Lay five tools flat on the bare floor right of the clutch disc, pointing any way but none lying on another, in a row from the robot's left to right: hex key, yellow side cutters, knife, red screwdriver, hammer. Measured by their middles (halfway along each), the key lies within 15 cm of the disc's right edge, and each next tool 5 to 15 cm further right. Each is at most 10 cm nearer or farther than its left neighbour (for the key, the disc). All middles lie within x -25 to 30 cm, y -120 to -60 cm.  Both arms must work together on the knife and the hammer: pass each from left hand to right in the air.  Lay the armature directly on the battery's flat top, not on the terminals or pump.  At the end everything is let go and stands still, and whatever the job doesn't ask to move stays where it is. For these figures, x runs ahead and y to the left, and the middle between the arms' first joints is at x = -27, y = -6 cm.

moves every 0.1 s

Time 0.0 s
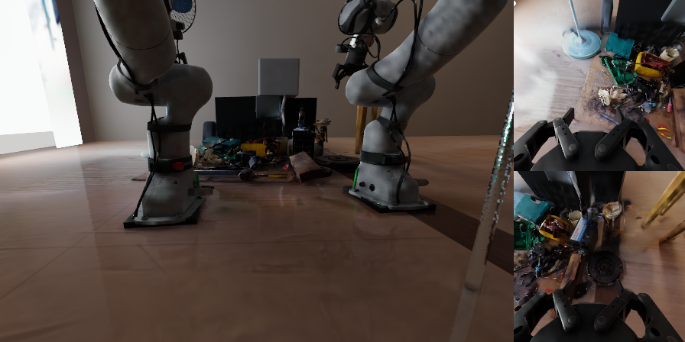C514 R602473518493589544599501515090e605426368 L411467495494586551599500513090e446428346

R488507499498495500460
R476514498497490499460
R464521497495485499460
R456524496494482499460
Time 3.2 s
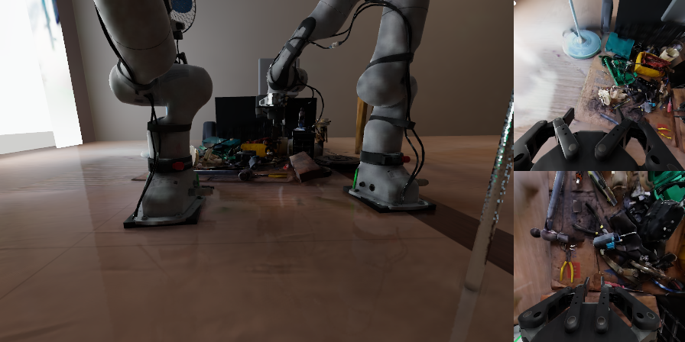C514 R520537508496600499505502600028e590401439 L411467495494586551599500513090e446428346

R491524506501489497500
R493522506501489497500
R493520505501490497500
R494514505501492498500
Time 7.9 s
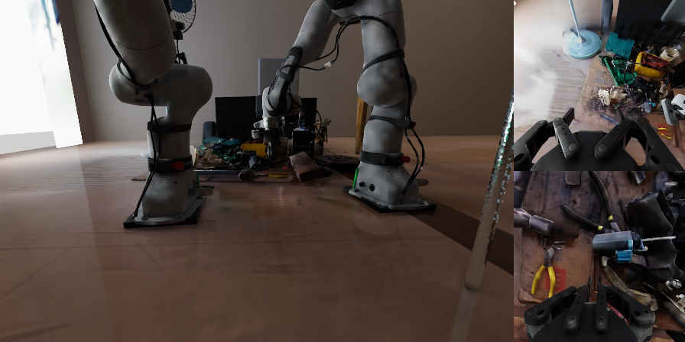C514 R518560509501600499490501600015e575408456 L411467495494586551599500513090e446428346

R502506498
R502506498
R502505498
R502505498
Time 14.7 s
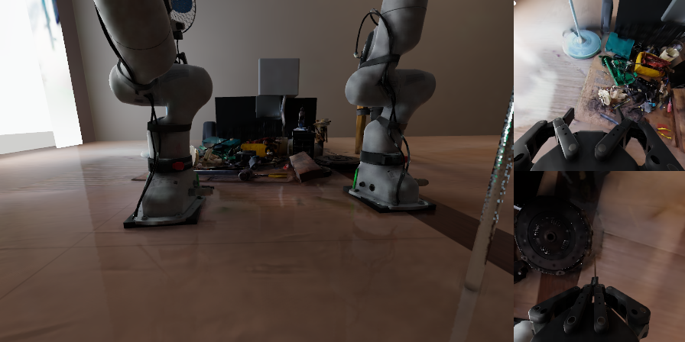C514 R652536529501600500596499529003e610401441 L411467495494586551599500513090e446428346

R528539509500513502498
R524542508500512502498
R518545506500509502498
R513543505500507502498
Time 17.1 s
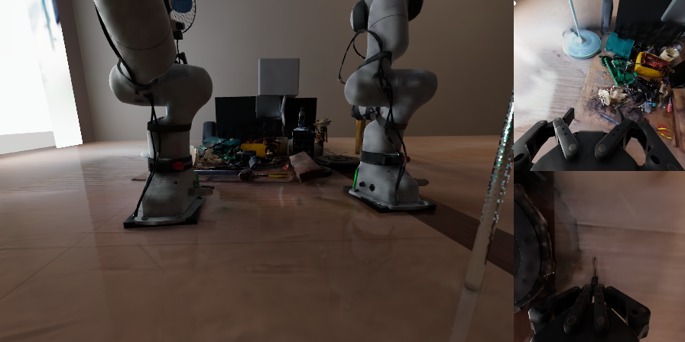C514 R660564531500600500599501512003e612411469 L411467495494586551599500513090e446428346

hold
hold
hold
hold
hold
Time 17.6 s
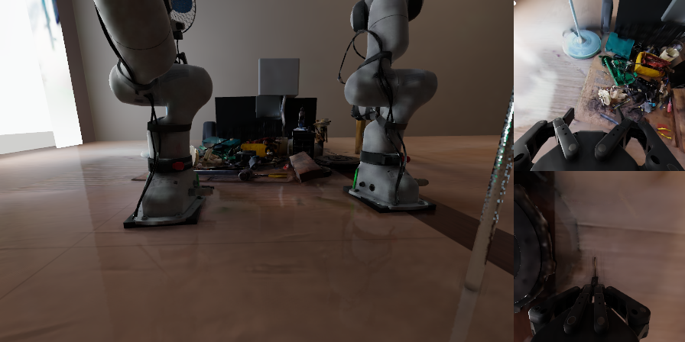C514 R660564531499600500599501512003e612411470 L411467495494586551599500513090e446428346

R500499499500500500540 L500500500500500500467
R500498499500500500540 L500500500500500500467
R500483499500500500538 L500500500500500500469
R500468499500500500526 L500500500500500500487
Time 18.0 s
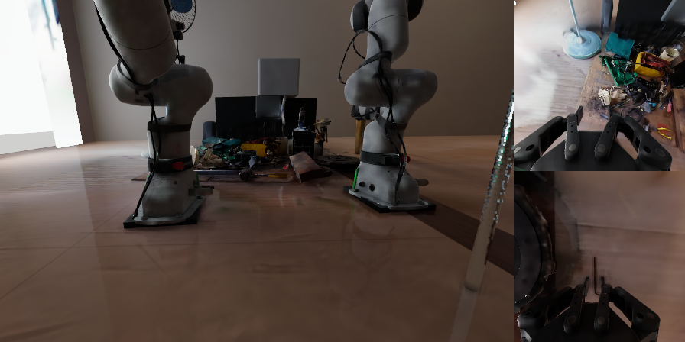C514 R660564531500600500599500512035e612411469 L411467495494586551599500513057e446428346

R499463499499500500513
R494452497499497501500 L504507502
R488446495499495501500 L508514504
R485442492499494501500 L513520507
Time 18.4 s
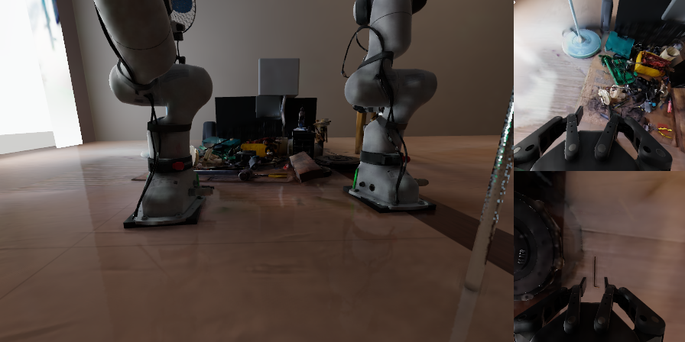C514 R661553532499600501599500516042e612407461 L412469495494586551599500513057e446428346

R485451491499495500500 L513518507
R477456486499495500500 L515519508500498499500
R470460481498493500500 L516519509500496499500
R464461478498492500500 L517521510500494499500
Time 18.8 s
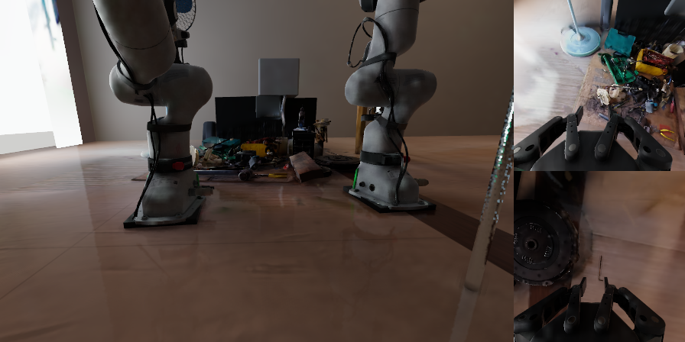C514 R656542532499600501597501524042e611403450 L415474496492586550599501514057e446427347

R470469481498494500500 L514516509500495499500
R465474479499494500500 L513516508499492498500
R461479477499493499500 L513516508498487498500
R456482475499492499500 L513517508497484498500
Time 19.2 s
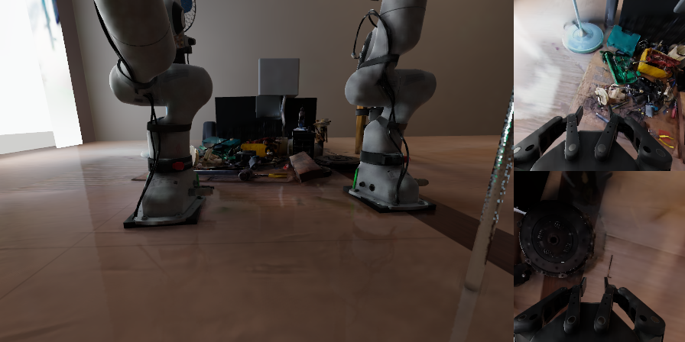C514 R647536529498600500595502531042e610400439 L419479498489587548598500522057e447426349

R451485474499491499500 L512519509496482498500
R449487473499491499500 L509520509496481498500
R450490473499491499500 L508520509496481498500
R451491473499491498500 L508519509496481497500
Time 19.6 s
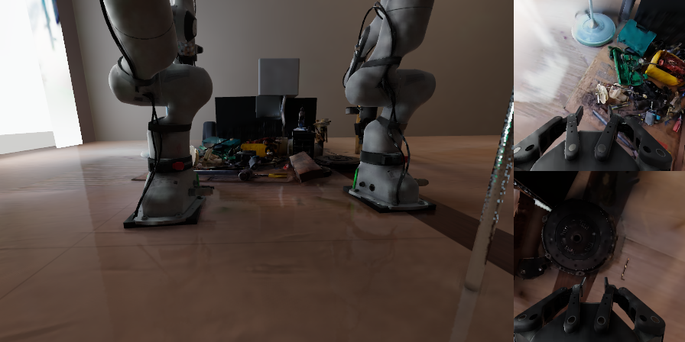C514 R632534525497600500591503541042e608399430 L423485499482589541592501539057e452422354

R452492473499491498500 L509518510496481497500
R453492473500491498500 L509516510496481497500
R454492474500491498500 L510515511496481496500
R454492473500491498500 L511516511496481496500
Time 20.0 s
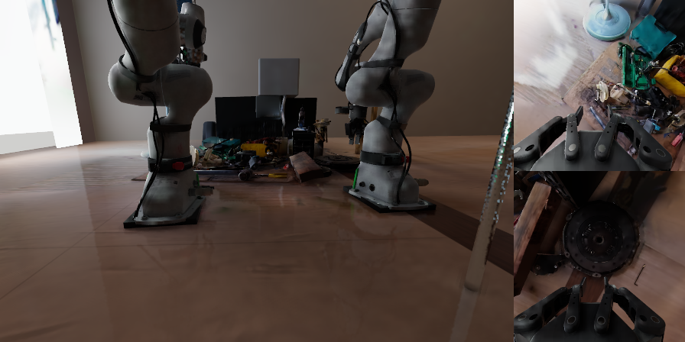C514 R618534520497600500586503550042e607400423 L426491501477591534583501555057e456417360

R455493474500491497500 L511516511496481496500
R455493474500491497500 L511517511496481496500
R455493474500491497500 L512517510496481495500
R456493474500491498500 L512516509496481495500
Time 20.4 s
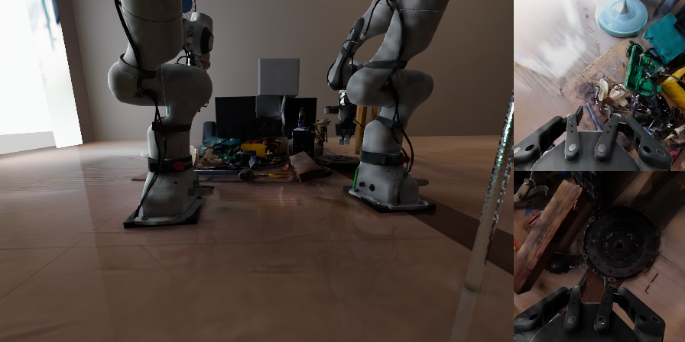C514 R604534515498600499580502560042e607400417 L429497503474593527572500569057e459413368

R455493475500491498500 L512517509496481495500
R454493475500491499500 L512517508496481495500
R454493475500492499500 L512517508496481495500
R453493475500492500500 L512517507496480494500
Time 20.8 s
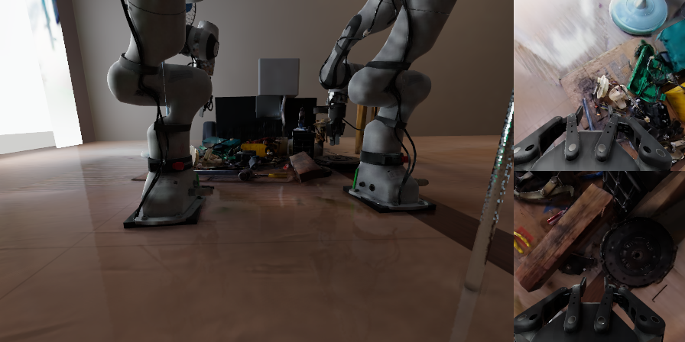C514 R590534511499600499573501568042e608401413 L432502505473594520558500581057e461410376

R453494474500493500500 L512518507496480494500
R454494475500493500500 L512518507496481494500
R454494474500493500500 L512518507496481494500
R454494475500492500500 L512519506496480493500
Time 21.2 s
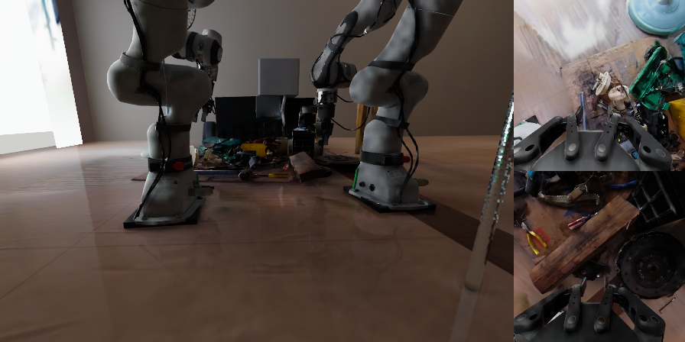C514 R576533506499600499566501576042e609401412 L435508506474596513543499590057e461407384

R455494475500492500500 L512519506497480493500
R455494475500492500500 L511519506497480493500
R455494476500492499500 L511520506497481494500
R456494478500493499500 L511519506498481494500
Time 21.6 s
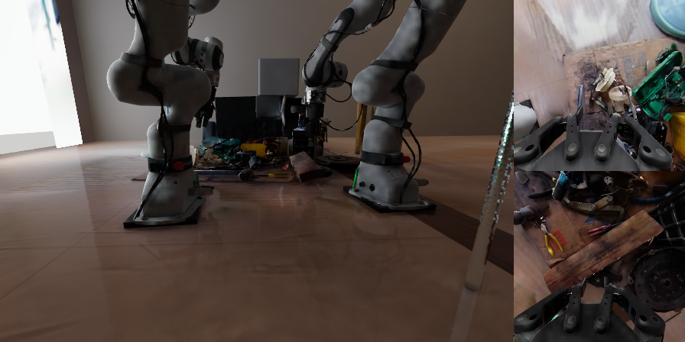C514 R562533500499600499557501582042e609401412 L437514507478597506525500597057e461404392

R455494479500493499500 L511520507498481494500
R454494481500493500500 L511520507499481493500
R454495483499492500500 L510521508499481493500
R453497484499492499500 L509522508500481493500
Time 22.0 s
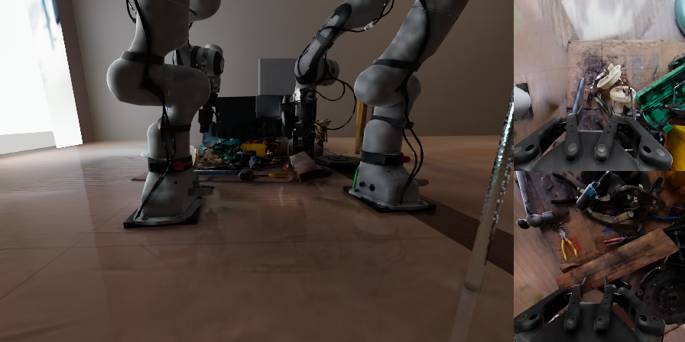C514 R551532495498600500549501587042e609401412 L439520508481598501509500600057e459403398

R451499484498492499500 L508522508500480493500
R451501485498493498500 L509522508500481494500
R450503485498493498500 L508522507501481494500
R449504485498493499500 L508522507501481494500
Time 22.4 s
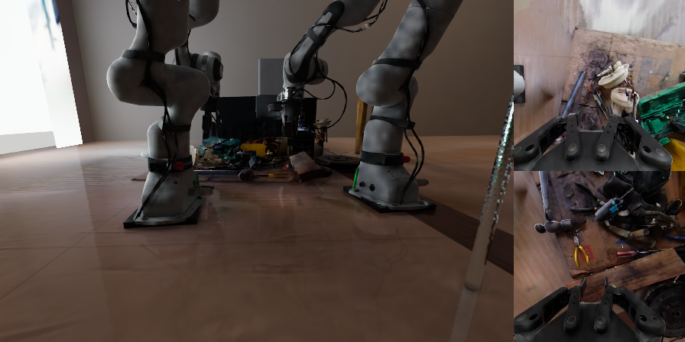C514 R536531490499600500538500592042e606400417 L441527509486599498489500599057e456401406

R449504485499493499500 L508522506501481494500
R450508485499493499500 L506523505501480494500
R450511485499492499500 L506524505502480493500
R452514485499492499500 L505524504502480494500
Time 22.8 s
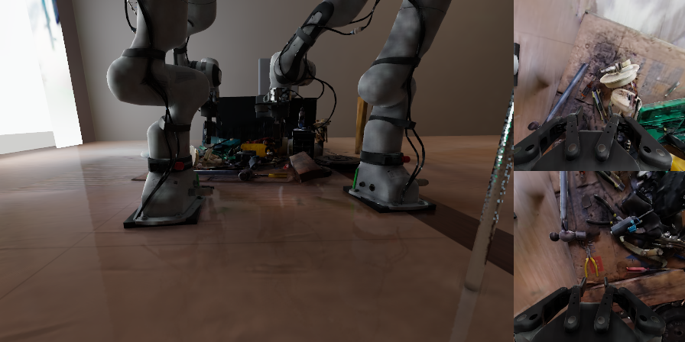C514 R522533485499600500528500596042e599399423 L442533510492600498471500596057e453401412

R459521488499493499500 L504525502502481494500
R468526492499494499500 L503523500502483495500
R476527495499495498500 L502520500502485496500
R482524497500496498500 L502517499501487497500
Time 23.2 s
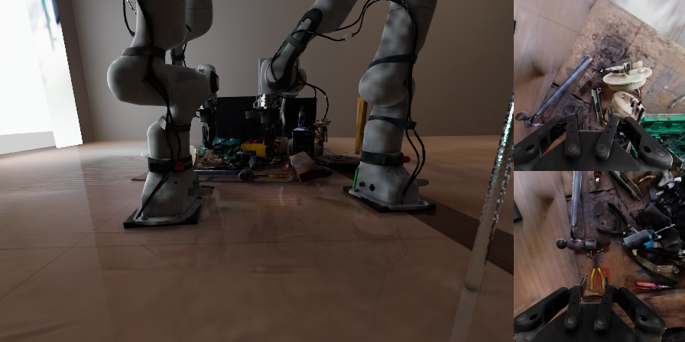C514 R513540481498600498522502598042e591400430 L443539511497600498456500590057e449401417

R485520499500496498500 L502514499501489497500
R490515501501497498500 L502513499501492498500
R493512502502497498500 L501512499501494498500
R496510503502498498500 L501512499501495499500
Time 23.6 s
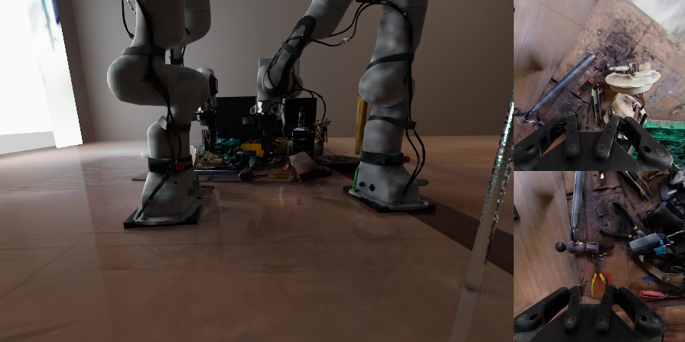C514 R510545481498600497519503598042e586401435 L443542511499600499450501587057e447401420

R497510502502498498500 L500512499501496499500
R498510502502499498500 L500512499500497500500
R498510502502499498500 L499513498
R498508503502499498500 L498510498
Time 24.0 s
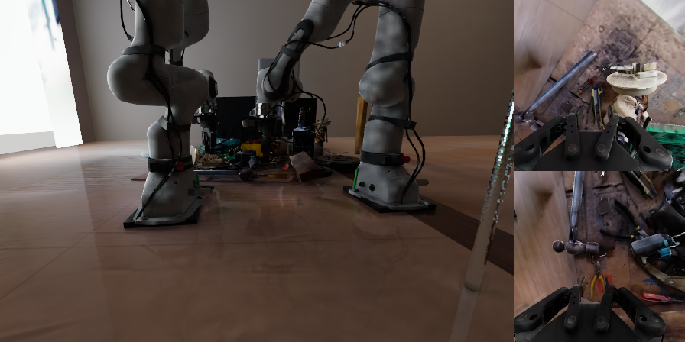C514 R510547481498600497518504598042e585401437 L444545511500600499448501586057e445401422

R498505503502499498500 L498508499
R498503503502500498500 L498505499
R498501503502500498500 L498503499
R498500503503500498500 L498502499
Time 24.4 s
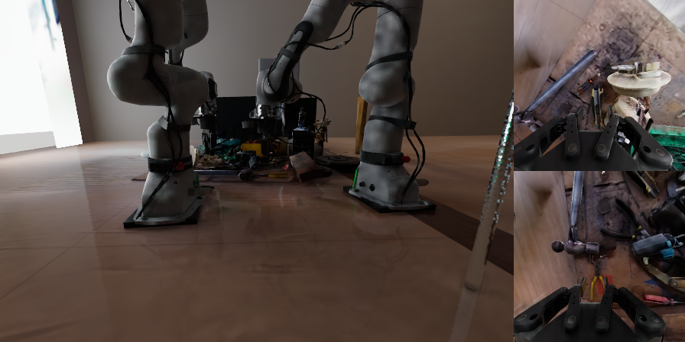C514 R510549480498600496518504598042e584402438 L444546511501600499448502586057e444401423

R499500503503500498500 L497502499
R499500502 L497502499
L498502499
L499502499
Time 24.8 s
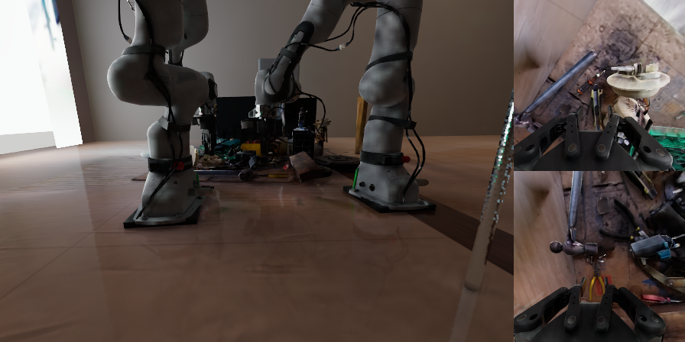C514 R509549481500600499518501598042e583402438 L443546511499600499448501585057e444401423

hold
hold
hold
hold
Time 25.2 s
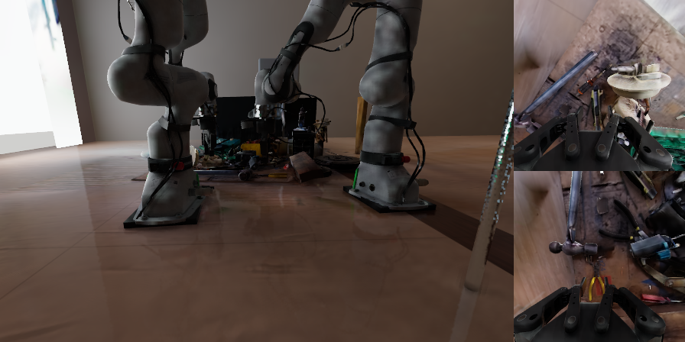C514 R509549481500600499518501598042e583402439 L443547511499600499448501585057e444401423

hold
hold
R499513500500500500492 L498512499501499500490
R498523501500500500492 L496523498501499500490
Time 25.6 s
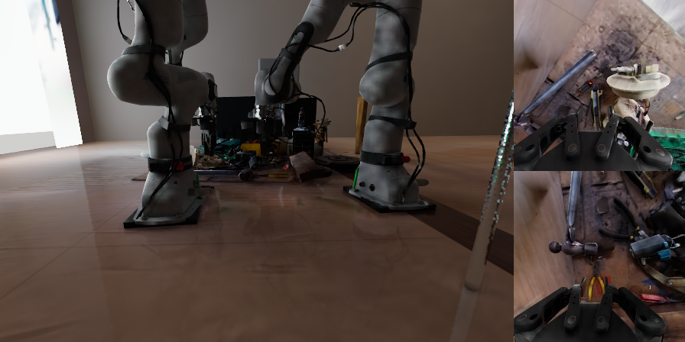C514 R509550481500600500518500598038e582402439 L443548511498600500447499585052e443401424

R497526501499500500492 L496526497500499499491
R497527500 L500528497499499497500
R497523501 L502525499499499497500
R496518502 L502522501
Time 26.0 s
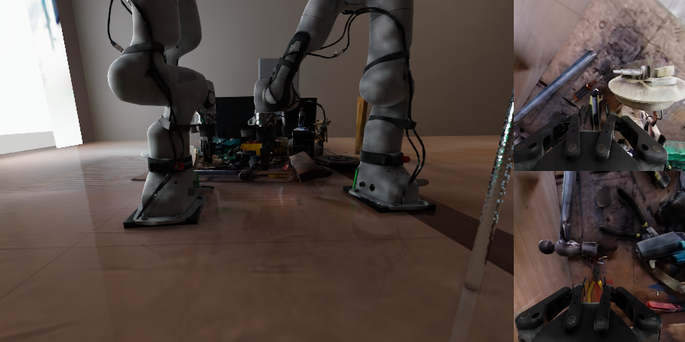C514 R510557481501600498518502598034e578404444 L442555510498600500447499585048e435402431

R496513502 L501518501
R497508501 L500512502
R497506501 L500509502
R497506501 L500507503
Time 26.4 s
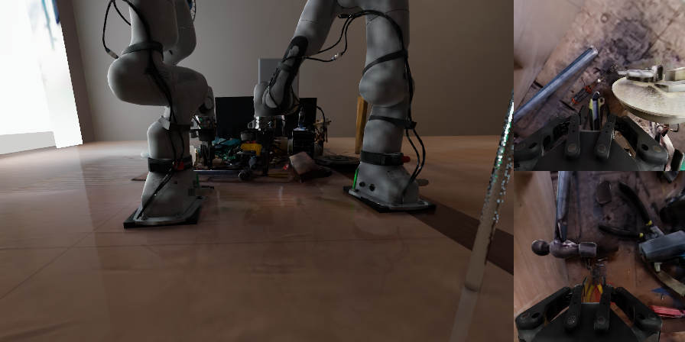C514 R509560481501600498518502598034e575406447 L442560509500600500447500585048e430404436

R497507501 L501507504
R498506501 L501507505
R498507500 L501507505
R497506500 L500507505
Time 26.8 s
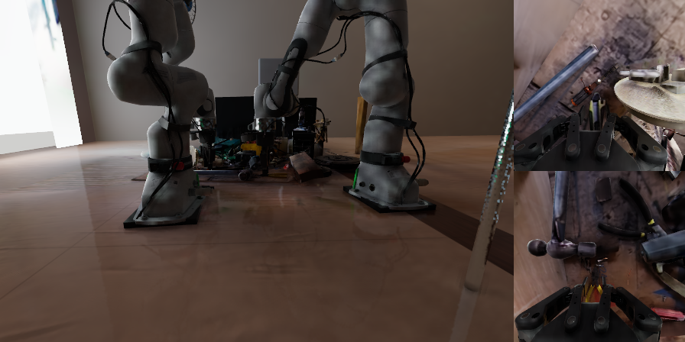C514 R509562481501600498518502598034e574406448 L442562509499600500447500585048e428405437

R497505501 L500505505
R497503501 L500502505
R497501501 L500500506
R497500501 L499499506
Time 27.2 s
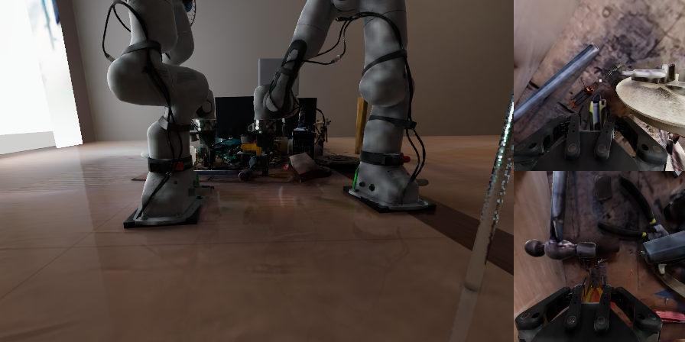C514 R509563482501600498518502598034e574407449 L442563508500600499446500584048e427406439

R498500500 L499499506
L499499506
L499499506
L499499505
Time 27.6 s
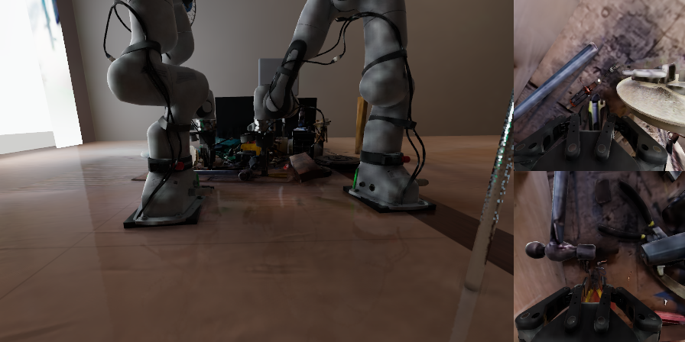C514 R508563482500600498518502598034e573407449 L442563509499600500446500584048e427406439

L500499504
L500499503
hold
hold
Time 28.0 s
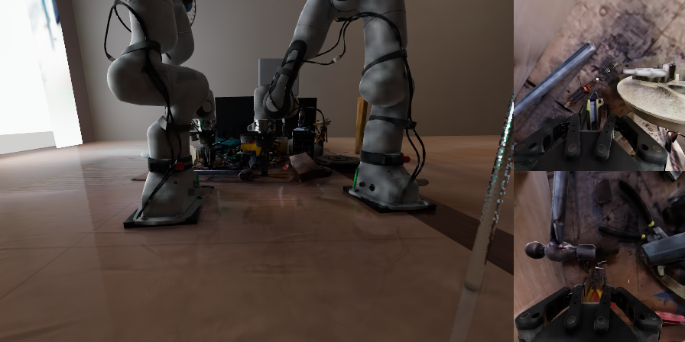C514 R508563482500600498518502598034e573407449 L442563510500600500446500584048e427406439

hold
hold
hold
hold
hold
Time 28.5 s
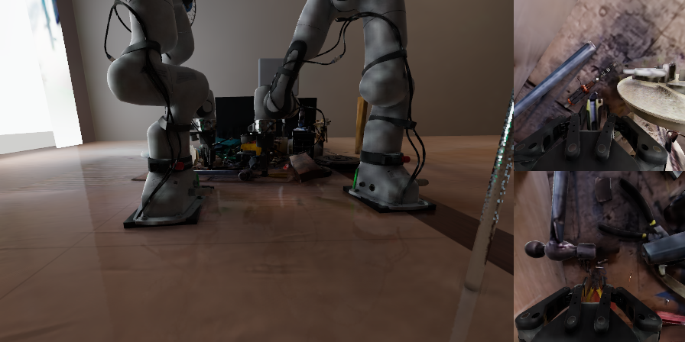C514 R509563481500600498518502598034e573407449 L442563510499600500446500584048e427406439

hold
R500498500500500500466 L500500499500501500460
R500498500500500500466 L500500499500501500460
R500498500500500500468 L500500499500501500460
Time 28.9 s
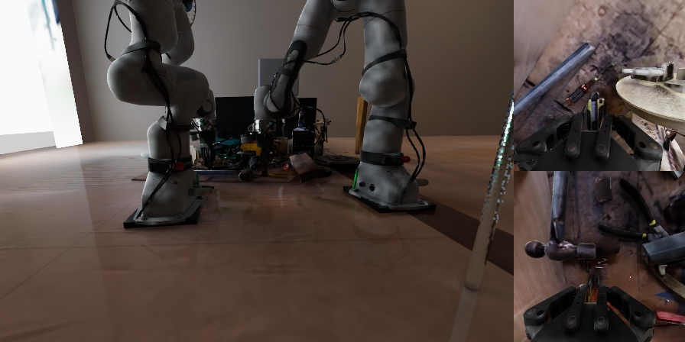C514 R509563481500600498518502598017e573407449 L442562511499600500446500584037e427406439

R500498500500500500483 L500501497499501500464
R500498500500500500483 L500501496499500500464
R500498500500500500484 L500500496499500500464
R500498500 L500500496
R500498500 L500500497
R500498500 L499500497
R500498500 L499500497
R500498500 L499500497
R500498501 L499500497
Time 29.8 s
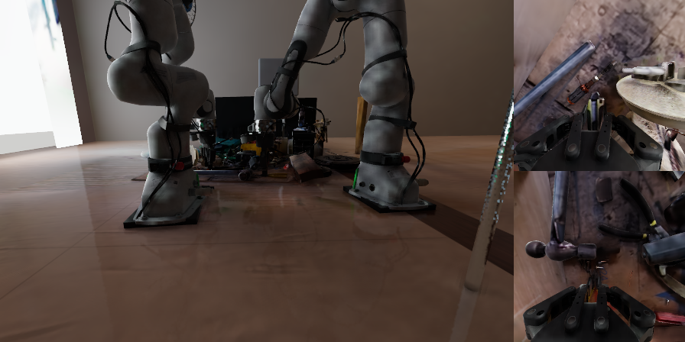C514 R509563481500600498518502598017e573407449 L442563511499600499447500585037e427406440

R500498501 L499500497
R500498501 L499500497
L499500497
L499500498
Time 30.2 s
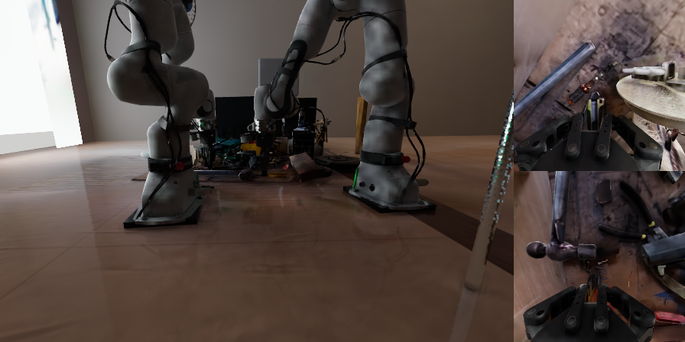C514 R508563481500600499518501598017e574407449 L442563511500600499447501585037e427406439

L499500498
L499500498
L499500498
L499500498
L499500498
L499500498
L499500498
R500485501 L500499498500503500490
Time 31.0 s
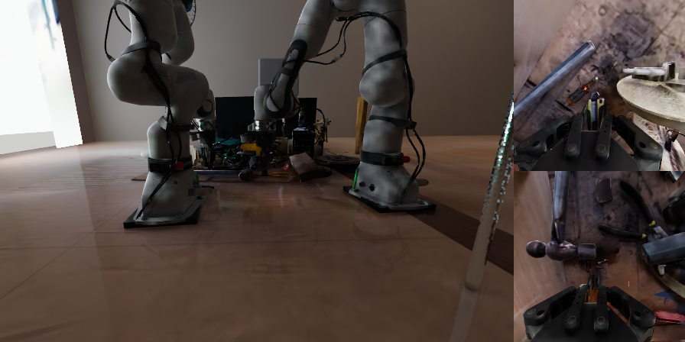C514 R509562481500600498518502598017e574406448 L442563511500600499447501585037e427406439

R501470501 L500498498500505500490
R500465501 L501497498500506500490
R503456502501501501490 L501495498501506500490
R507454503501503501490 L502493499501507501490
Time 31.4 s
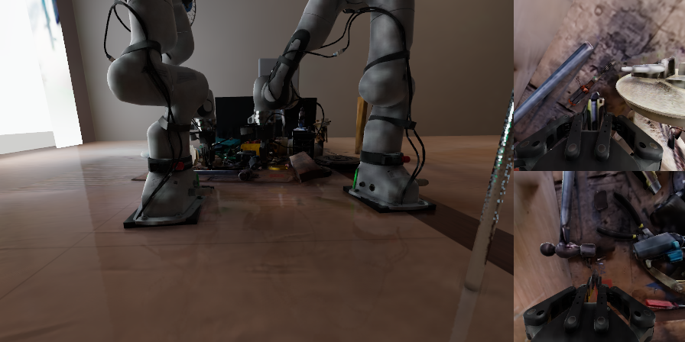C514 R509553482501600498521501598017e580403442 L443562510501600498452502588037e427406439

R512452503500505501490 L501491500501508501490
R512463503500504501490 L500491501502506502490
R525462507500506502490 L503474502503504502490
R538461512500508502490 L505458502503502502490
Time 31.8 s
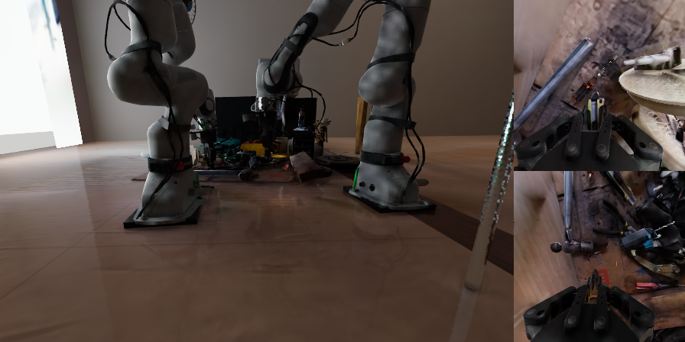C514 R513540484501600499528501596017e589400432 L446561509505600496456506590037e429405437

R546469515500509502490 L505445502504502504490
R548476517500508502490 L500439502505502508490
R546484516500507502490 L498437502505502509490
R533492510500505502490 L496450503505502509490
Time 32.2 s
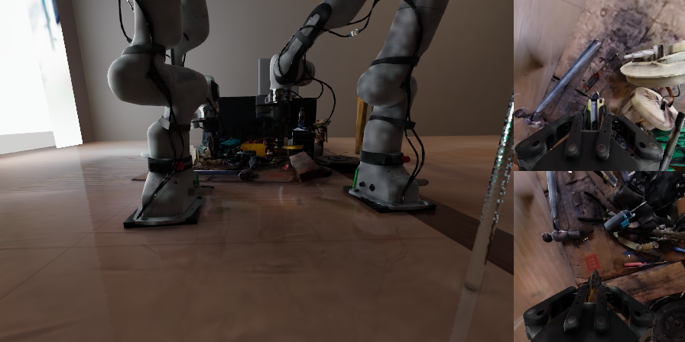C514 R527533489501600499537500593017e599399423 L450548508506600495458507590037e444401424

R531496510500505502490 L501451505506503506490
R532498511499505502490 L506451506506504504490
R538499514499506502490 L511448506506505501490
R530499512499504502490 L508455508505504501490
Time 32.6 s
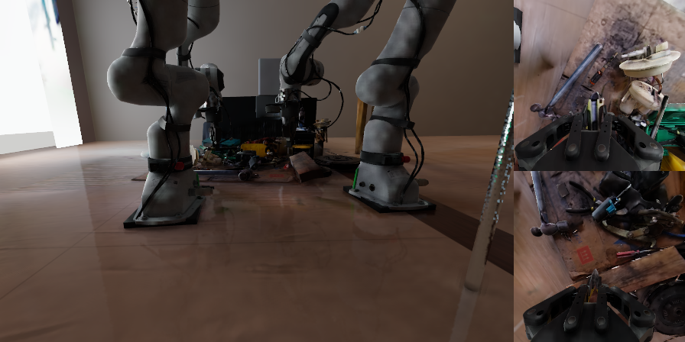C514 R537533492501600499544501590017e603400419 L454537506504600496461505592037e455401412

R533498514500504502490 L513456509506503501490
R535498514500505502490 L518458509505503501490
R541498517501506502490 L523458509505504500490
R546497519501506501490 L525461509505504500490
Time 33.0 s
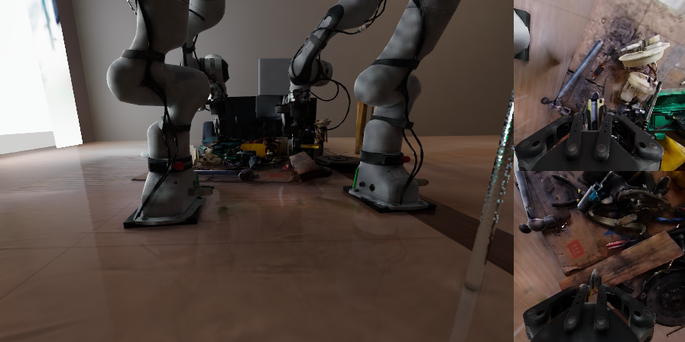C514 R548533496500600498551502586017e606400416 L460529506505600497465505594037e459402404

R548497520501506501490 L525464509506504500490
R548497520502506500490 L524468508505503500490
R548497520502506500490 L524472508505503499490
R549498520502505500490 L526474508505502499490
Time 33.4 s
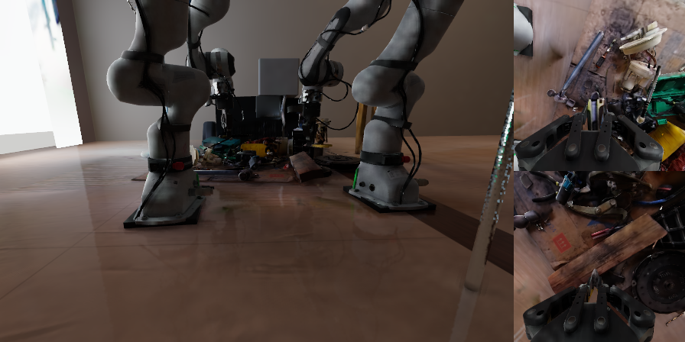C514 R562533501499600498559502581017e608401413 L468524506506600498470504595037e460403400

R549498519501505500490 L527476509505502499490
R549498520501505500490 L528478509505502500490
R549498520501506500490 L529480509505502500490
R548498520502506499490 L530482508504501500490
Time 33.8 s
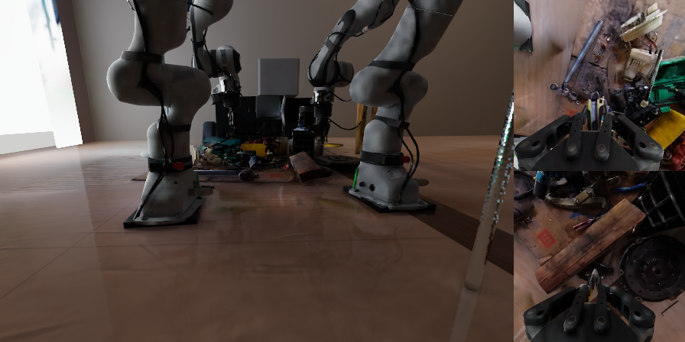C514 R576533506499600498566503575017e608401412 L477521506508600499475503597037e460403399

R549498520502506499490 L531484508504500499490
R548498521501506499490 L532485509504500499490
R548498522501505500490 L533487510504500499490
R549498524501505499490 L534488510504500499490
